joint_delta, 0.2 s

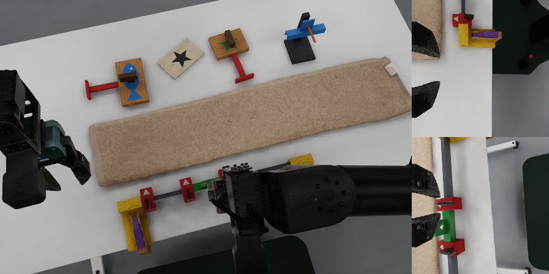R joints -42 -34 73 -124 62 -9 97, 327 -35 89, 31 -3 -95, 7 100 -1, 26. L joints -84 51 -96 -78 -5 -62 -82, 388 271 142, -24 0 -97, -3 100 0, 41. Camera 170 50 856, 33 -8 -94, -23 -97 0

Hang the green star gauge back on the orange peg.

R478505551474544532497524 L500500500500500500500501
